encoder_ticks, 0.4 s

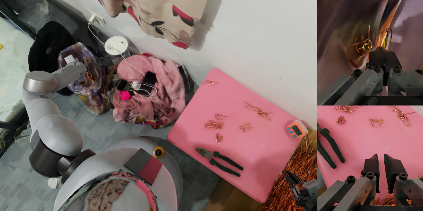R joints -137 20 101 102 42 -12 -70, 345 -407 790, 36 61 -71, 86 -51 0, 11. L joints 45 -41 41 -36 -134 4 -18, 257 648 242, 15 29 -94, 91 -41 1, 1. Camera 154 7 1669, 14 10 -98, 58 -81 0
492,2279,3197,3204,2526,1917,1248,11,2560,1586,2513,1633,521,2097,1843,1

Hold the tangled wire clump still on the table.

485,2279,3201,3204,2528,1918,1250,12,2555,1562,2513,1683,527,2109,1857,0
